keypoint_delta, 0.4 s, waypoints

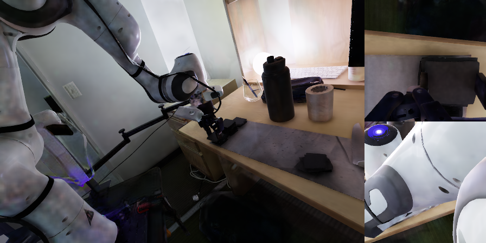R -27 418 643, -1 100 0, -60 -1 80, 54. Camera 457, -18 42 89, 92 38 0

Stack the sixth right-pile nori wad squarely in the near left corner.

R508504505479500530528501467
